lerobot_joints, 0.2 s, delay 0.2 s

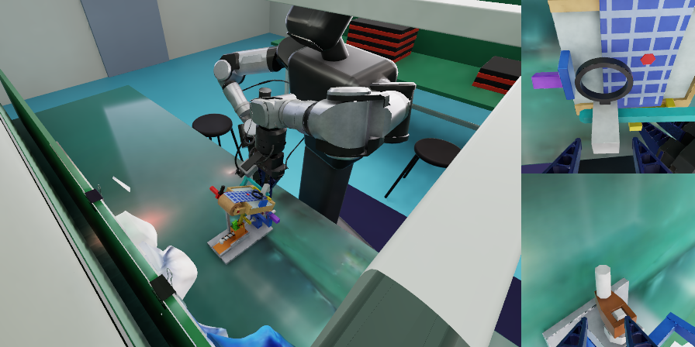R joints -60 -63 107 -123 -163 -20 48, 221 -31 68, 13 67 -73, -14 74 66, 29. L joints -108 50 -89 -121 95 69 -16, 275 41 232, 8 -3 -100, 18 -98 4, 40. Camera 644 618 871, -39 -65 -65, -86 51 0
{"right_j1.pos": -59.6, "right_j2.pos": -62.6, "right_j3.pos": 106.7, "right_j4.pos": -123.5, "right_j5.pos": -163.5, "right_j6.pos": -20.3, "right_j7.pos": 48.1, "right_grip.pos": 28, "left_j1.pos": -108.2, "left_j2.pos": 50.0, "left_j3.pos": -89.2, "left_j4.pos": -121.1, "left_j5.pos": 95.2, "left_j6.pos": 69.5, "left_j7.pos": -16.1, "left_grip.pos": 38}

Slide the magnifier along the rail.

{"right_j1.pos": -59.6, "right_j2.pos": -62.6, "right_j3.pos": 106.7, "right_j4.pos": -123.5, "right_j5.pos": -163.5, "right_j6.pos": -20.3, "right_j7.pos": 48.1, "right_grip.pos": 29, "left_j1.pos": -107.1, "left_j2.pos": 49.3, "left_j3.pos": -90.2, "left_j4.pos": -120.9, "left_j5.pos": 93.6, "left_j6.pos": 68.7, "left_j7.pos": -16.6, "left_grip.pos": 34}
